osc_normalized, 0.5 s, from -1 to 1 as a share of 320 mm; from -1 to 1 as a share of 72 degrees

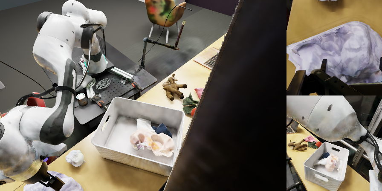R 622 -484 159, 2 -2 -100, 87 49 1, 86. Camera 964 -311 827, -53 41 -74, 61 79 0

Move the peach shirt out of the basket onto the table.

[-0.067, 0.410, 0.060, -0.001, 0.009, 0.463, -0.94]
